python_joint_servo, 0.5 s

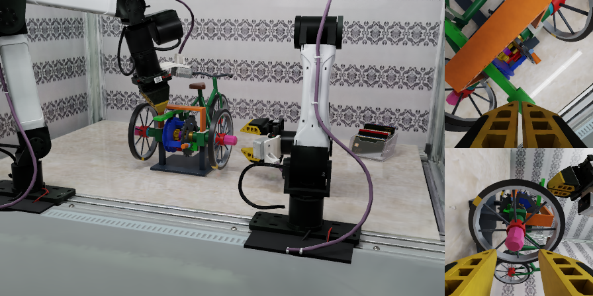R joints 5 115 24 82 -83 -103, 268 -116 97, 4 100 -3, -8 4 100, 43. L joints -47 83 75 -66 0 -1, 211 82 174, 20 -19 -96, -71 -70 -1, 0. Camera -865 -412 398, 92 29 -27, 30 -95 1
right.servo_j([0.091, 2.000, 0.423, 1.424, -1.445, -1.800])
right.gripper.move(0.043)
left.servo_j([-0.827, 1.450, 1.312, -1.146, -0.003, -0.012])
left.gripper.move(0.000)

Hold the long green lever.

right.servo_j([0.119, 2.006, 0.433, 1.399, -1.417, -1.809])
right.gripper.move(0.044)
left.servo_j([-0.823, 1.455, 1.289, -1.140, 0.000, -0.009])
